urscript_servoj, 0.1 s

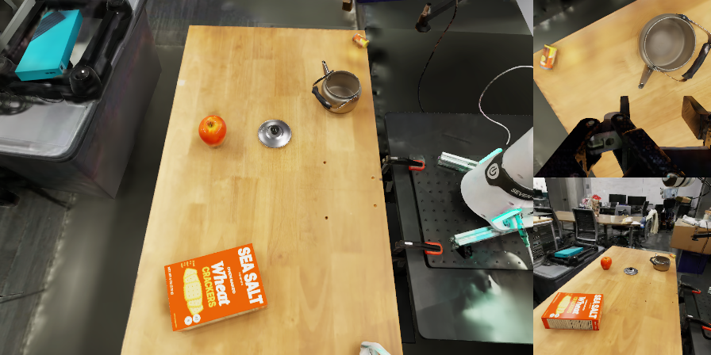R joints -19 3 -28 -121 0 120 -22, 365 -384 272, -7 4 -100, 42 91 1, 49. Camera 517 366 809, 3 -44 -90, -100 -6 0
servoj([-0.3281, 0.0577, -0.4813, -2.1171, 0.0085, 2.0922, -0.3811])
rq_move(104)

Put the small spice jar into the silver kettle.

servoj([-0.3801, 0.2099, -0.5013, -1.9848, 0.0943, 2.0643, -0.4442])
